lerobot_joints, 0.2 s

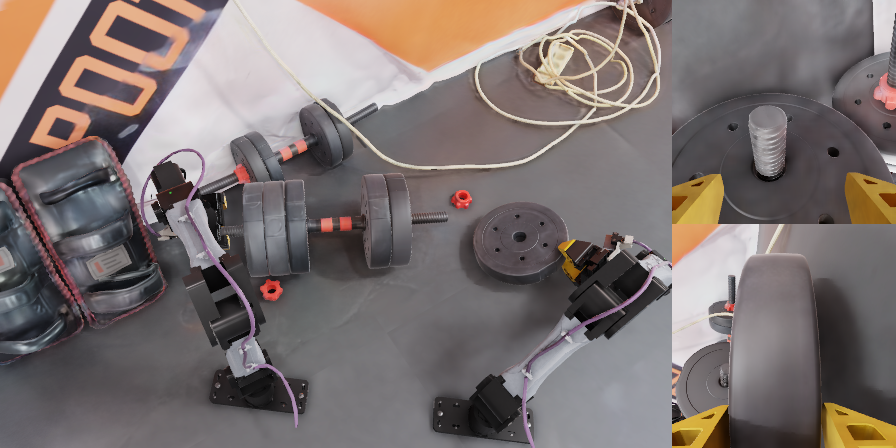R joints -47 128 86 -65 -72 -27, 364 -394 86, 64 71 -28, -7 -31 -95, 43. L joints 34 87 71 -57 25 -70, 306 354 153, 45 -20 -87, 88 23 41, 62. Camera -361 20 1265, 53 7 -84, 13 -99 0
{"right_j1.pos": -47.4, "right_j2.pos": 127.8, "right_j3.pos": 85.8, "right_j4.pos": -65.5, "right_j5.pos": -72.4, "right_j6.pos": -27.3, "right_grip.pos": 46, "left_j1.pos": 34.2, "left_j2.pos": 87.1, "left_j3.pos": 70.8, "left_j4.pos": -57.1, "left_j5.pos": 24.9, "left_j6.pos": -69.8, "left_grip.pos": 66}

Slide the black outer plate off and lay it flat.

{"right_j1.pos": -47.4, "right_j2.pos": 134.6, "right_j3.pos": 87.3, "right_j4.pos": -74.2, "right_j5.pos": -75.4, "right_j6.pos": -35.7, "right_grip.pos": 0, "left_j1.pos": 34.6, "left_j2.pos": 86.4, "left_j3.pos": 72.0, "left_j4.pos": -60.6, "left_j5.pos": 22.4, "left_j6.pos": -67.3, "left_grip.pos": 67}
